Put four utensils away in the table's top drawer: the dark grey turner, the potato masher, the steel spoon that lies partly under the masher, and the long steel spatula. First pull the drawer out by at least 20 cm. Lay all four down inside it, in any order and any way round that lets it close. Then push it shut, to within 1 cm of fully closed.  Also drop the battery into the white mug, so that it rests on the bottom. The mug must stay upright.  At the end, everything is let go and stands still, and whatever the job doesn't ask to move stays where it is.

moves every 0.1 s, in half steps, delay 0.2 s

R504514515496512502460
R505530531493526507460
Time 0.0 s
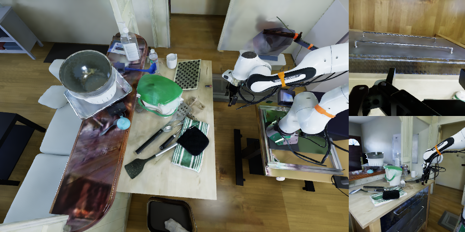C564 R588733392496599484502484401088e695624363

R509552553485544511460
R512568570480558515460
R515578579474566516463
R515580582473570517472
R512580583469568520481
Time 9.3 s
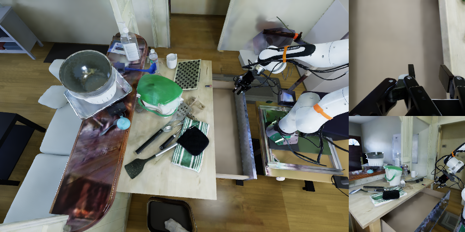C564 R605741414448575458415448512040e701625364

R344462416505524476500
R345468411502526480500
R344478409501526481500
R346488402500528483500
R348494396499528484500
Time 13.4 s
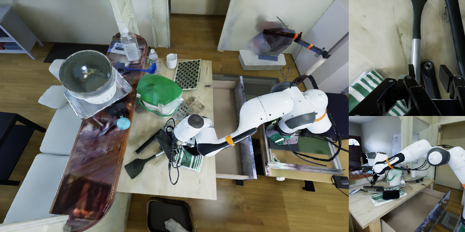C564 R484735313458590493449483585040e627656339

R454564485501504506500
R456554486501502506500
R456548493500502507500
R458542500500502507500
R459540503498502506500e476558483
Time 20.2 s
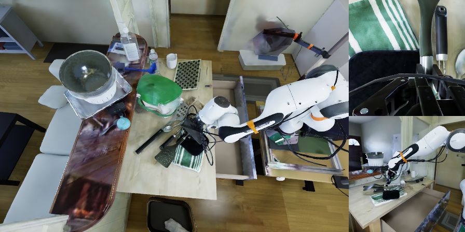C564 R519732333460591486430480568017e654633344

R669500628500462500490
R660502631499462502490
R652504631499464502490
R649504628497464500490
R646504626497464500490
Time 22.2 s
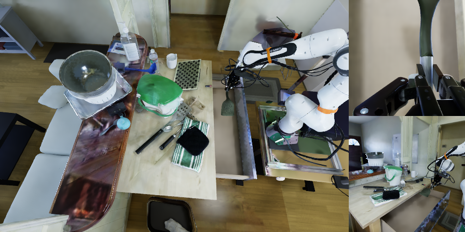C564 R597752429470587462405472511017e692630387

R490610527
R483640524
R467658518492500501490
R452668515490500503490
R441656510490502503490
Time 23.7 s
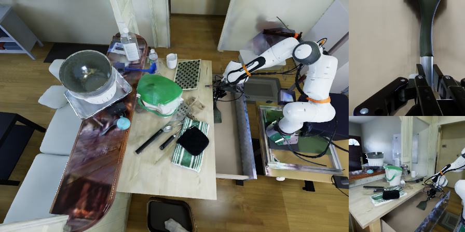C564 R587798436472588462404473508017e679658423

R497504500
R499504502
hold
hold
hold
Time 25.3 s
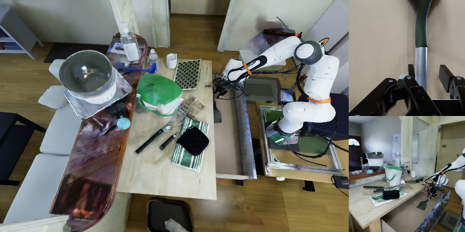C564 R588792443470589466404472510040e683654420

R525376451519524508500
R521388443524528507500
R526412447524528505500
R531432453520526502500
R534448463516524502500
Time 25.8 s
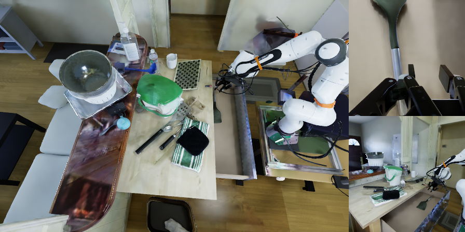C564 R585769441457587477410461522040e690641407

R530456468515524503500
R522460469512526504500
R514460466509526504500
R506458457508528506500
R499456453507530507500
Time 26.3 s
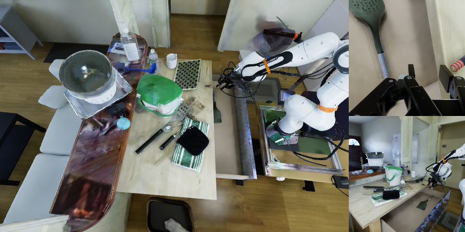C564 R584753436448585495418452532040e695631389

R491456444504530508500
R485456438501530508500
R477460432500530507500
R472466426498528506500
R465478421494524501500
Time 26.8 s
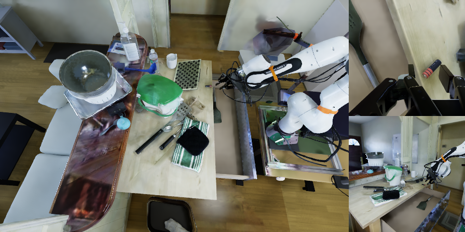C564 R578740429442581508428444541040e697627379

R460490418492522497500
R447504408491518491500
R435514402488516489500
R416524391486510482500
R403534384481508479500
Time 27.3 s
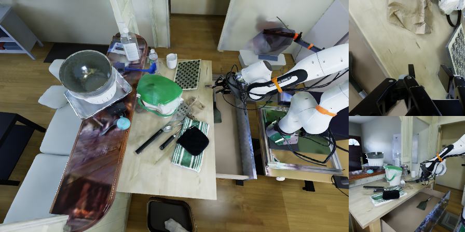C564 R566729412439578512436442551040e694625368

R396540381479506475500
R391542381477506474500
R389542379478506472500
R387542380478506472500
R385540379478506472500
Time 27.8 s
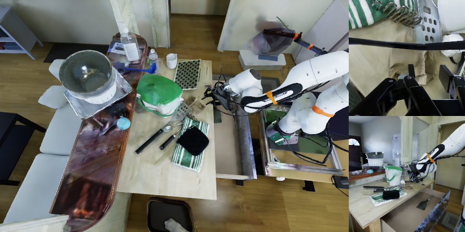C564 R546727387444583506434451558040e681625361

R382540376476506471500
R380542372476504471500
R378542371478504472500
R376542370478506472500
R376544367478506472500e358574492
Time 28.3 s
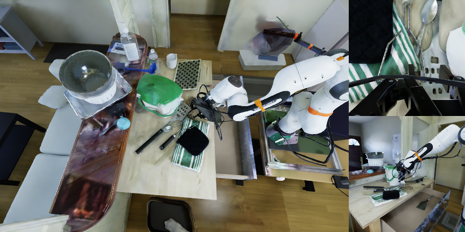C564 R522727360454589495431468565040e661629358

R385542379480506473500e364580494
R393542392481506474500
R413542418485506477500
R429542437486504478500
R458540463490502483500
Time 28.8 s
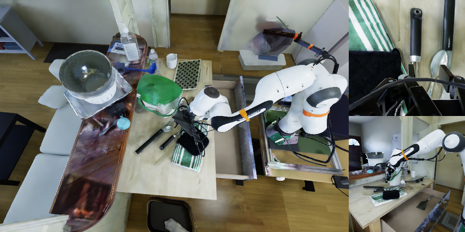C564 R503727338461591487430480569040e644638356

R478538479493502485500
R497538490495502487500
R508536496497500488500
R513534495497500488500
R515536496497500488500
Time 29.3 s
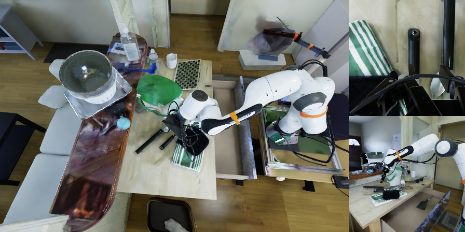C564 R495728333464592484431485570040e635645355

R512530497497500490500
R507522497497500493500
R503510500
hold
hold
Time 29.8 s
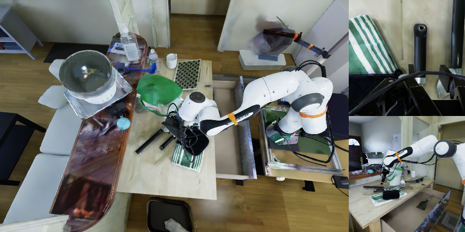C564 R496733332469594483430489570040e633646355

R501496498
R502498497
R504500498
hold
hold
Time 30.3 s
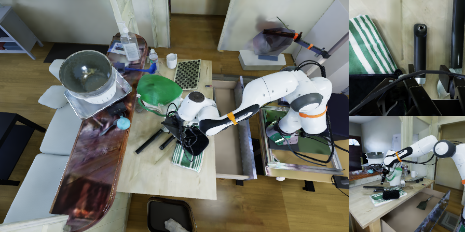C564 R496732332469594483430489570040e633647355

hold
R495524497
R486546492
R477566491
R468578487
R460574487
R457568484
R457558484500502507500
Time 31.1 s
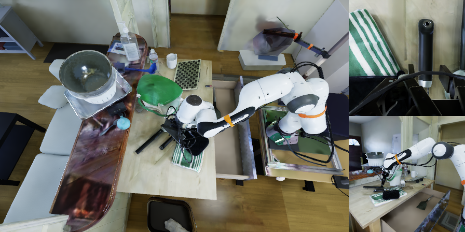C564 R496742331472594483430492570040e629650355

R459550485500502507500
R460544487501502506500
R462540488501500506500
R468528490503500507500
R473518493503500507500
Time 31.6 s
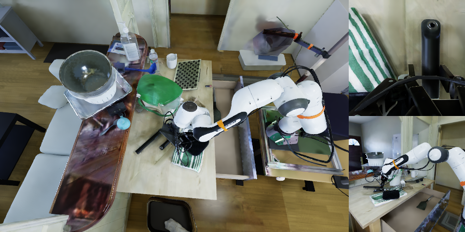C564 R492752329472594482430493571040e624656354

R476508495503500507500
R478502497503500507500
R480500498503500507500
R482500497503500507500
R487502498503500507500
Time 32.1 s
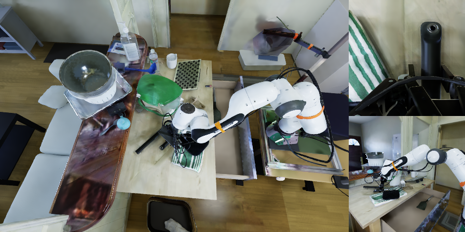C564 R491754329472594482430493571040e622659354

R490504500
R495504504
R498502506
R501500506
R501498506
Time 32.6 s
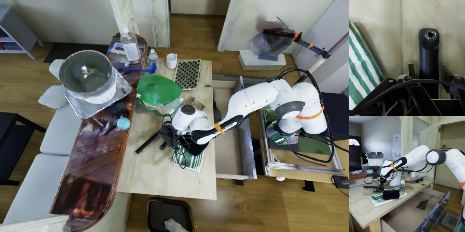C564 R489755328469593482430491571040e622660353

hold
hold
hold
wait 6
R503498500500500500460
R503498500500500500460
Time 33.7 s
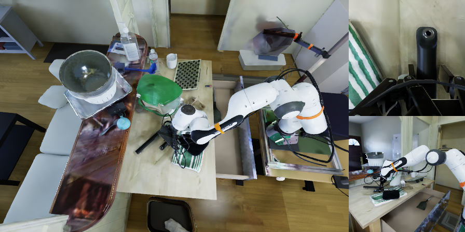C564 R488755328469593483430490571040e622660353

R503498500500500500463
R503496500500500500472
R506476495500500500472
R509456491500500500472
R516432484
R526416481
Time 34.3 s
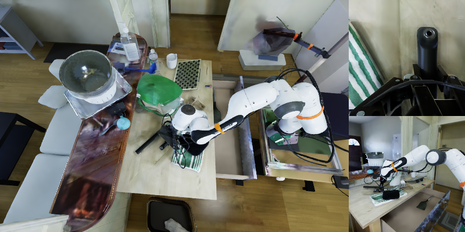C564 R488754328468593483430489571028e622659353

R543406474
R555402471502500494490
R559416473500500493490
R558432477500500493490
R546462491502500494490
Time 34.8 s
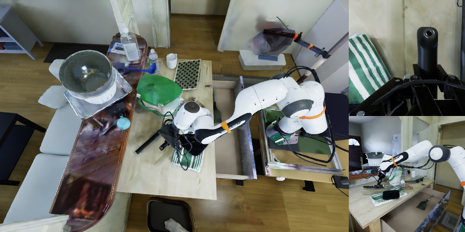C564 R490739323466592482431488571028e627653352

R536484501502500494490
R527500507502500494490
R521506508502498494490
R518504506
R517500504
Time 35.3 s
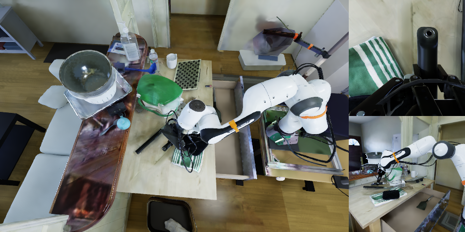C564 R494732321467593483431489571028e631648351

R515498503
R510496503
R506496502
hold
hold
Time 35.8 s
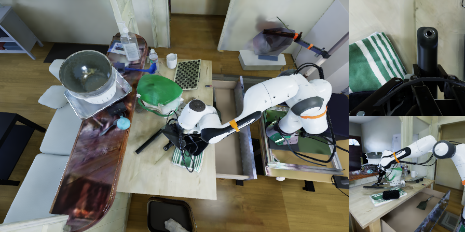C564 R496732321469594483430490571028e632648351

hold
hold
hold
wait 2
R529500494499494502490
R561498487500488503490
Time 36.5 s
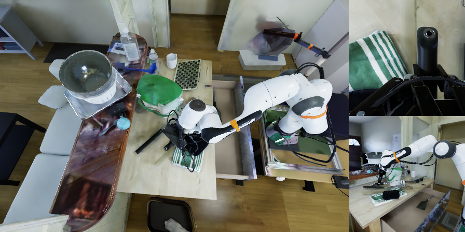C564 R497732321469594483430490571028e633647351

R611496479500478503490
R650490469501470506490
R681488467500464507490
R699490470500462507490
R707494478500462510490
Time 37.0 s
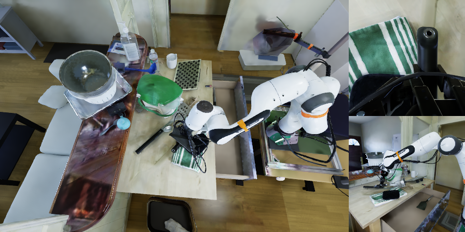C564 R509733319472594482422489561028e641640352

R709498487500464510490
R706504494502464511490
R700506498502464514490
R695508502501464516490
R693510502501464516490
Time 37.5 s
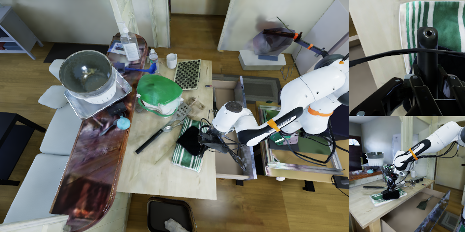C564 R545734313477594475409488538028e667628353

R678524499501466516490
R660536496501468516490
R622564491501476516490
R590588488500480514490
R543614484499488512490
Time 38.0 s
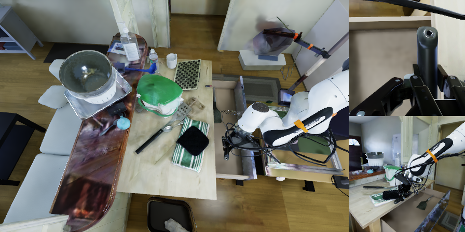C564 R579741312480594471402484515028e691624353

R510634480499494509490
R478638479500498507490
R461638479
R446634483
R434628482
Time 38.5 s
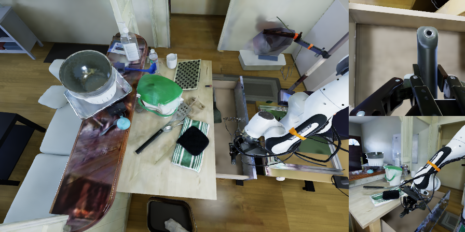C564 R592763309478592467402479507028e682625351

R420628488505504503490
R413632494505504503490
R411630501506504502490
R409628507506504502490
R420610505506504502490
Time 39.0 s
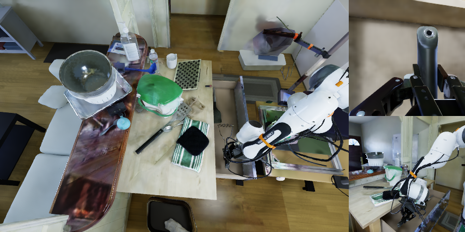C564 R586782307478592466402479506028e659632342

R435594498506504502490
R452564495503504502490
R466538496503504502490
R475520497503506502490
R478508499503506502490
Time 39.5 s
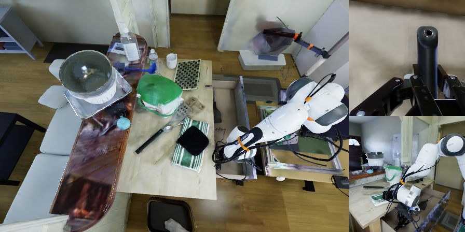C564 R577798307478592467402479506028e641643337

R483506500503506502490
R484506501503504502490
R488508503
R492508504
R497508505
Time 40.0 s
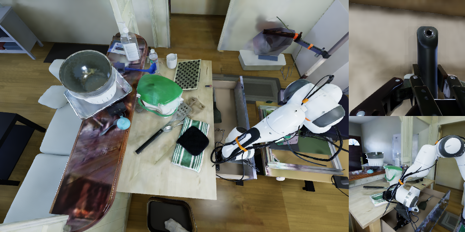C564 R575799306477592467403478507028e640644336

R499504502
hold
hold
hold
hold
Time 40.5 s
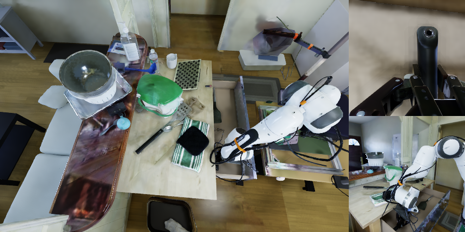C564 R574800307477592469403478507028e639646335

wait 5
R503496500500500500514
R502496501500500500512
R515468510500500500512
R529440518500500500506
R554410524
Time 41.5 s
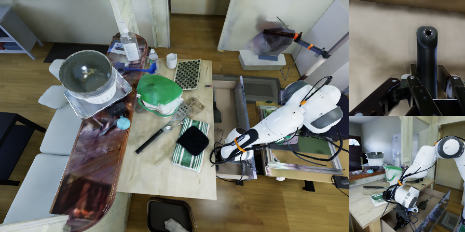C564 R574800307476592469403478508037e640645336

R579388527
R581374521
R574370516
R562370512
R556376511
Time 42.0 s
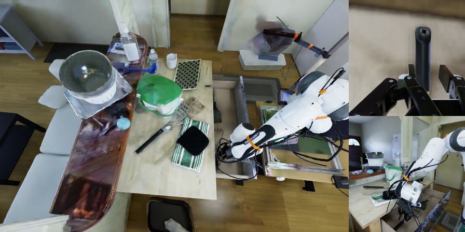C564 R579785310475592470403476507040e653635341

R555374509495502494500
R555370509496502492500
R539358525494508491500
R525348537496514492500
R492360556496526492500
